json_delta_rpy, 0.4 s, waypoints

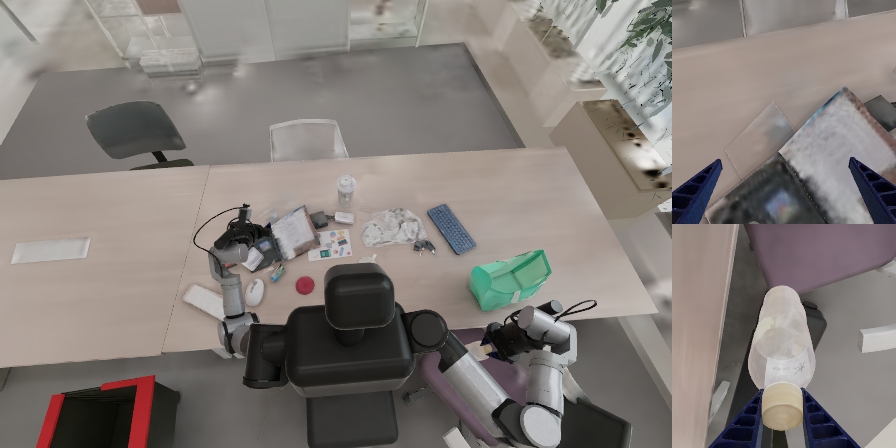R -39 -476 253, -5 13 -99, -95 -31 0, 29. L 541 326 237, 80 -21 -57, -26 -97 -1, 103. Camera -103 33 1374, 47 -3 -88, -9 -100 -1

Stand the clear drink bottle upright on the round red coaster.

{"right": {"position": {"x": 144.6, "y": 14.2, "z": 33.3}, "rotation": {"roll": 0.1, "pitch": -0.1, "yaw": 4.7}, "grip": 0.00}}
